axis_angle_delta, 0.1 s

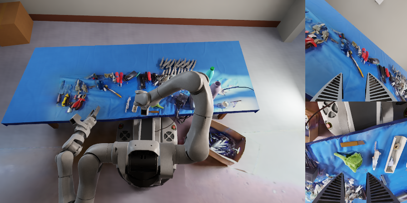R 448 -29 140, 44 -18 -88, 18 98 -11, 49. L 357 351 168, 89 -11 -45, 22 -74 63, 50. Camera -177 -26 1279, 48 -1 -88, 2 -100 2

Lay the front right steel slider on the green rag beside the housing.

right position: -0.1 0.1 0.1; rotation: 0.47 -0.76 0.44 0.1; gripper: 5.0
left position: 0.0 0.0 0.0; rotation: 0.81 0.48 -0.34 0.1; gripper: 5.1
